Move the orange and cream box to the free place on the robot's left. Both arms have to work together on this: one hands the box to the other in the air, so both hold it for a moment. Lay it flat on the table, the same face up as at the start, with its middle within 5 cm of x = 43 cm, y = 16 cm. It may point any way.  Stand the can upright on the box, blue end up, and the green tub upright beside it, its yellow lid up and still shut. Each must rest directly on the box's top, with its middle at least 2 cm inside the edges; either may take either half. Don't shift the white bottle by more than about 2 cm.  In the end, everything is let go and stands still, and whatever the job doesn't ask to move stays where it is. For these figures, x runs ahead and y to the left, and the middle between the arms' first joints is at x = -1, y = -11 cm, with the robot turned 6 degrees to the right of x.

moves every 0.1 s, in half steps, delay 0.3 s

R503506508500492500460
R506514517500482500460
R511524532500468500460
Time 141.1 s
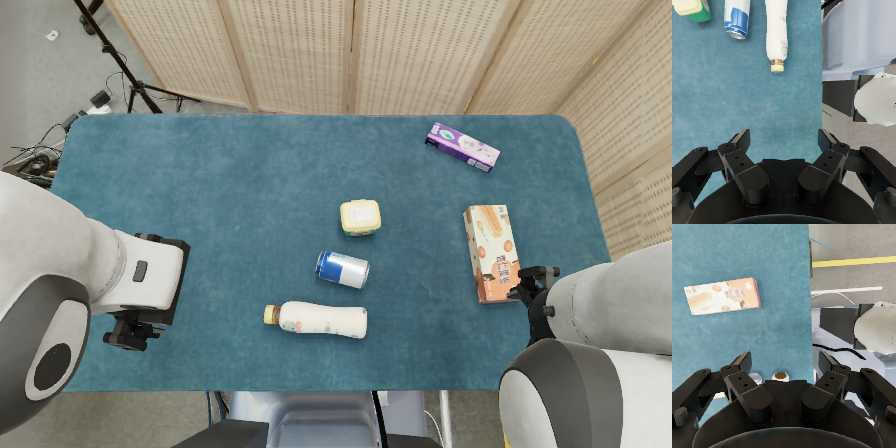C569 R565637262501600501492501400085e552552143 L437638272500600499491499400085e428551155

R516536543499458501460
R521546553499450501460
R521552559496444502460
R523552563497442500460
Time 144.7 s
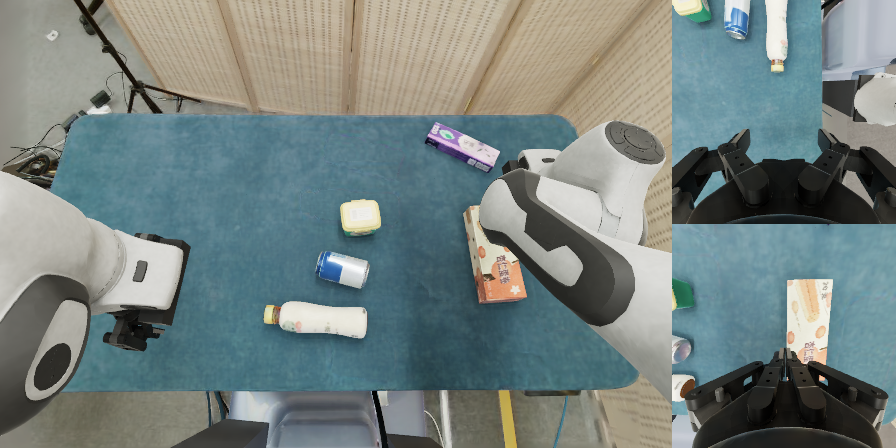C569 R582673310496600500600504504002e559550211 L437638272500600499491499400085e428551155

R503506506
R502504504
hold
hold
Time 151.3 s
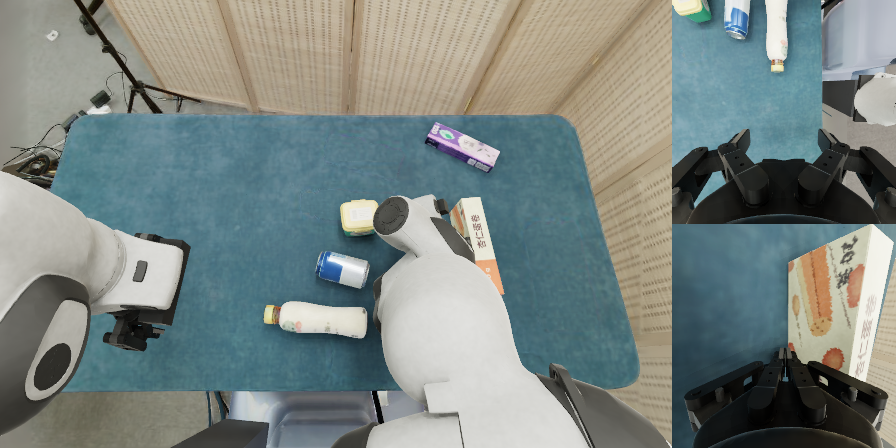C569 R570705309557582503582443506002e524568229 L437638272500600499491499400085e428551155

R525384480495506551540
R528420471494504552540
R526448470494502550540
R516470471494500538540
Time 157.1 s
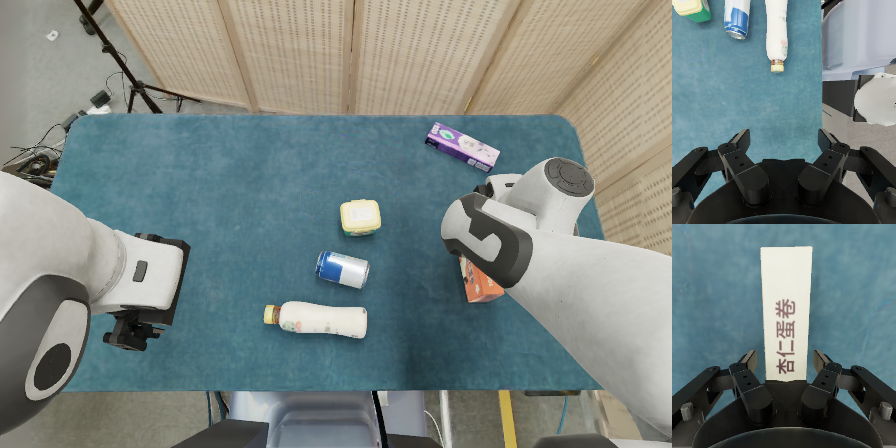C569 R580695310500600500600500508067e551557225 L437638272500600499491499400085e428551155

R500500500500500500460
R500500497500500500460
R500500497499500499460
R500500497499500499460
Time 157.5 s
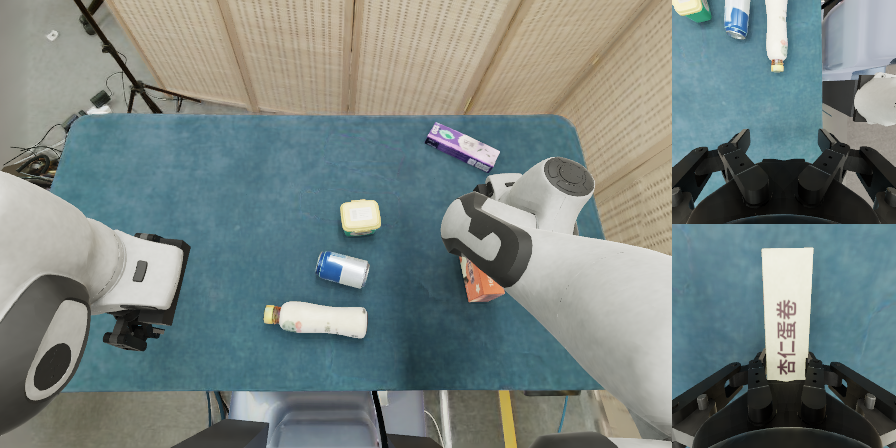C569 R580695310500600500600500508040e551557225 L437638272500600499491499400085e428551155

hold
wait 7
R499480499500502508490 L504504504496496496500
R497460497499502518490 L507506510490490490500
R491430497499504533490 L513512515481482485500
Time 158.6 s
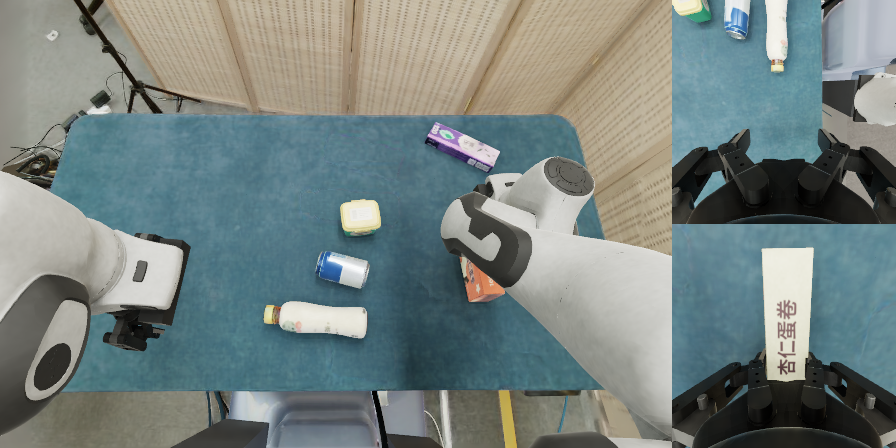C569 R580695311500600500600500508040e552557225 L437638272500600499491499400085e428551155

R487402499502504544490 L517516522474476478500
R487404505505502538490 L515514522474478481500
R466402506508502544490 L516516527470476479500
R441408504507502551490 L519516529467472477500
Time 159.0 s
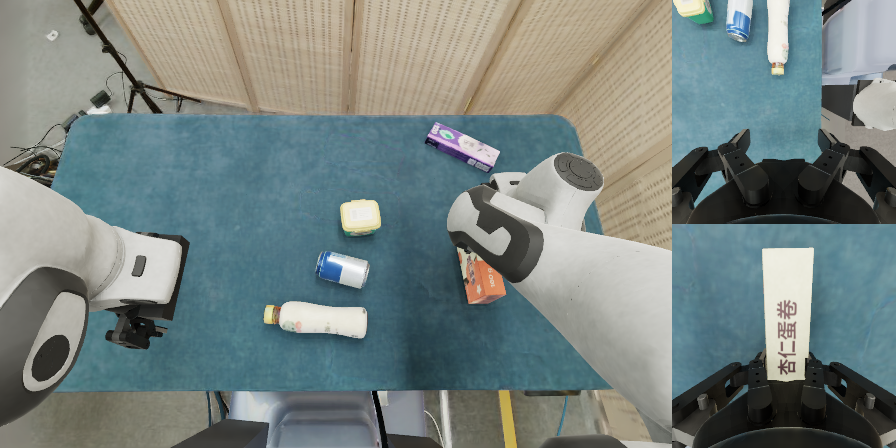C569 R580694310496600498600504507039e552557225 L438638272503600498494498400085e427551156

R442430503507502542490 L518510525471478481500
R431444503508500541490 L516510527471478481500
R418454502508502541490 L516510527471478481500
R415458502508502541490 L516510524471478481500
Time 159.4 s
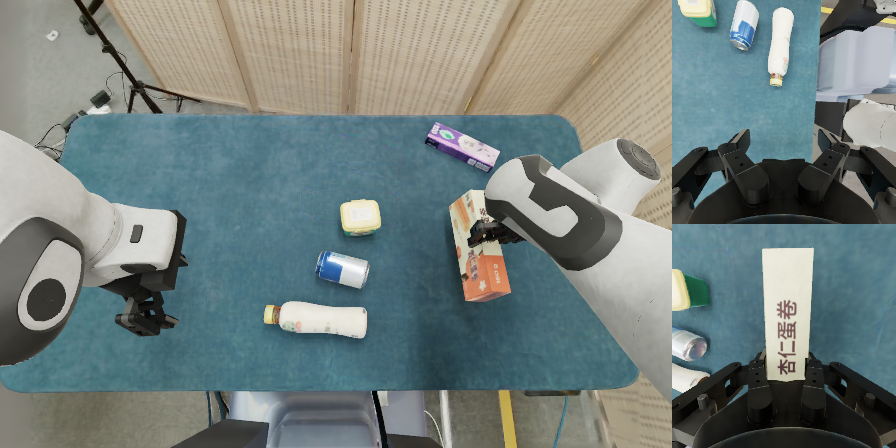C569 R576682309474597497597526504039e557554219 L440641275515598486505485401085e427547168

R410458502507502542490 L516510527470476479500
R407456499508502544490 L518512528470476479500
R414456500509502542490 L518510528471476481500
R412454499508502544490 L518512528470476479500
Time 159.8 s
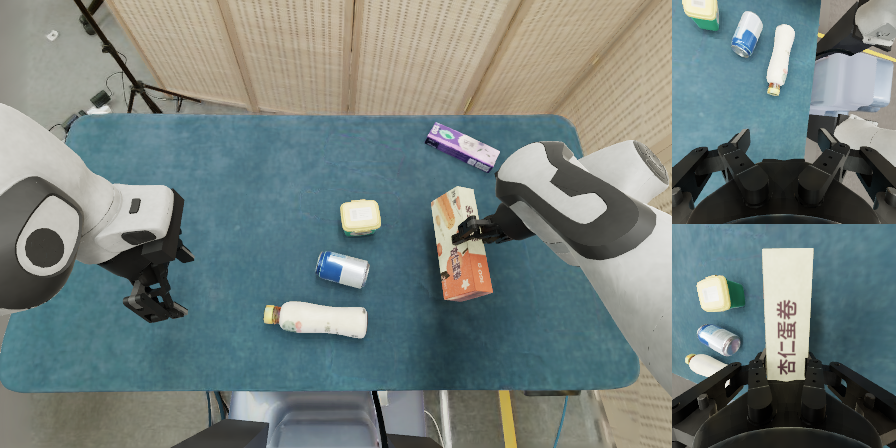C569 R565678309458591498591542502039e558553218 L442643278526594477512474404085e427544178

R408454498509504545490 L518512528468476478500
R415458496509504542490 L515510528471478478500
R412460496509504542490 L515510531471476478500
R409460496508504544490 L515510531470476479500
